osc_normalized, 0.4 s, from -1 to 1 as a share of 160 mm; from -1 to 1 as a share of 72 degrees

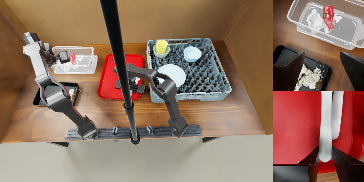R 269 24 30, -1 0 -100, -27 -96 0, 17. L 374 453 226, 47 16 -87, 32 -95 -1, 60. Camera -181 -22 859, 48 0 -87, -2 -100 -2

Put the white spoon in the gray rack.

[0.000, 0.004, 0.165, 0.000, 0.000, 0.000, 1.00, 0.000, 0.000, 0.000, 0.000, 0.000, 0.000, -0.40]
